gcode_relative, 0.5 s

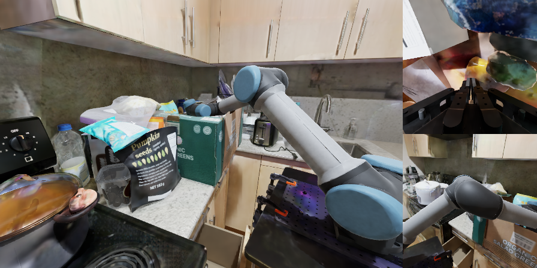R 741 -292 490, -20 -28 -94, 91 31 -28, 2. Camera 220 575 885, 50 -81 -31, -85 -53 1

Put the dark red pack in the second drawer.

G91 G1 X-10.7 Y7.2 Z1.4 A2.8 B0.9 C-2.6 S1.7
